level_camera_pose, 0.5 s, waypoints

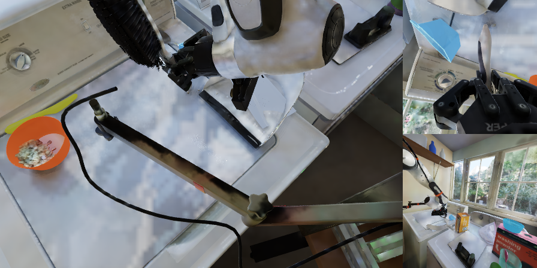R -64 436 398, -67 61 42, -38 20 -90, 23. Camera 533, 0 89 46, 100 0 0
R484609350433561542462520410023

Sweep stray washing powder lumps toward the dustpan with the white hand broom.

R485608348424564510499514401000
